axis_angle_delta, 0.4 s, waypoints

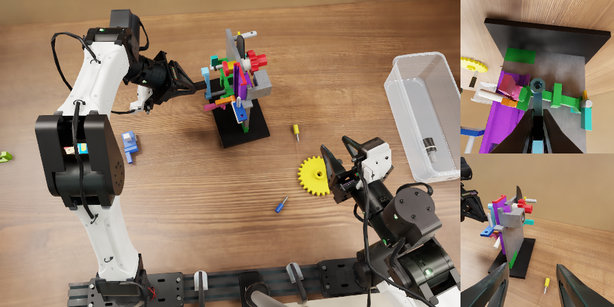R 216 -166 240, 93 35 -14, 36 -93 0, 43. L 420 106 149, 6 -70 -71, 97 21 -13, 9. Camera -41 47 891, 37 -2 -93, -8 -100 -1

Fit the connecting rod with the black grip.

right position: 0.0 0.0 0.0; gripper: 4.4
left position: 0.1 -0.1 0.3; rotation: -0.76 -0.64 -0.10 1.2; gripper: 0.0
